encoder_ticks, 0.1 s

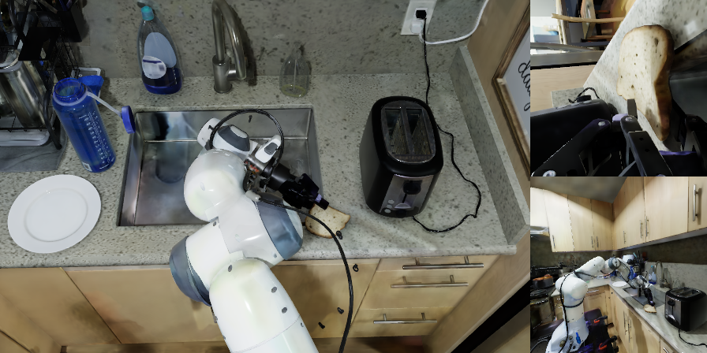R joints 28 63 -24 -73 -28 84 46, 571 -79 13, -47 -81 -36, 19 30 -93, 29. Camera -66 94 1096, 56 -3 -83, -5 -100 0
2370,2764,1776,1212,1726,3009,2576,29

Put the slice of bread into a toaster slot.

2378,2734,1770,1188,1711,2999,2560,11
